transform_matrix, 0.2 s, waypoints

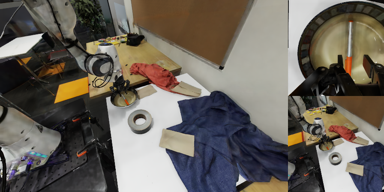R 456 144 82, 0 0 -100, 100 -3 0, 39. Camera 338 -430 603, 31 63 -71, 85 -53 -10
matrix: 0.033 0.999 0.005 0.456 0.999 -0.033 -0.001 0.144 -0.001 0.005 -1.000 0.082; gripper: 0.039

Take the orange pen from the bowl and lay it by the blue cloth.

matrix: 0.034 0.999 0.006 0.457 0.999 -0.034 0.000 0.145 0.000 0.006 -1.000 0.061; gripper: 0.040
